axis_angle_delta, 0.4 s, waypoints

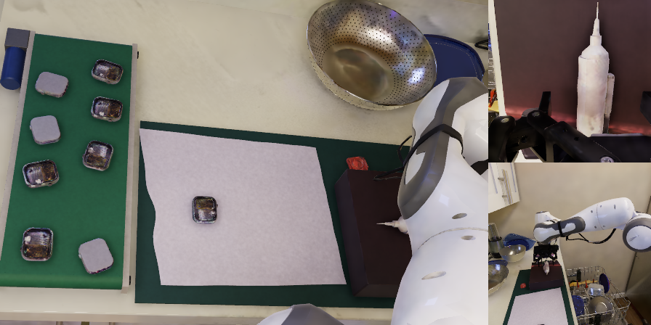R 490 -575 96, 1 0 -100, 100 -7 1, 87. Camera 145 -9 859, 49 -30 -82, -16 -96 25

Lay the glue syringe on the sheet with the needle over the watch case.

position: -0.1 0.2 0.0; rotation: -0.88 0.44 -0.16 0.1; gripper: 8.8
